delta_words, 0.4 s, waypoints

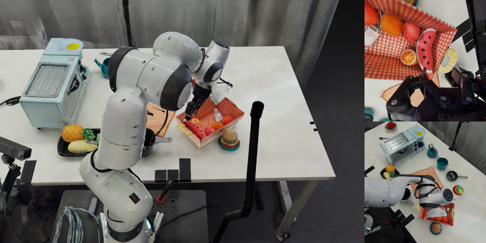R 43 1009 908, -30 94 -17, -49 -31 -81, 62. Camera 1157, 0 76 65, 100 0 0

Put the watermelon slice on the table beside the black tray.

R right 69 away 7 tipnear 2 cw 4 tipleft 6 open 1
